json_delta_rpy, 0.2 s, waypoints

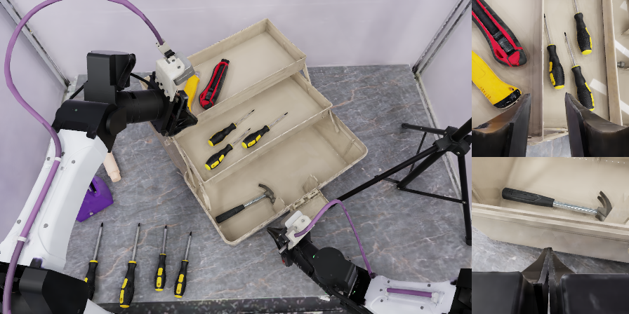R 221 -42 71, 73 63 -26, 66 -75 0, 0. L 426 130 269, 45 -73 -51, -84 -54 2, 32. Camera 28 37 842, 45 0 -89, -3 -100 -1

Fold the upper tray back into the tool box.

{"right": {"position": {"x": 0.0, "y": 0.1, "z": 0.1}, "rotation": {"roll": 0.0, "pitch": 0.0, "yaw": 0.1}}, "left": {"position": {"x": 4.9, "y": -2.4, "z": 5.3}, "rotation": {"roll": -1.1, "pitch": -1.3, "yaw": -0.5}}}
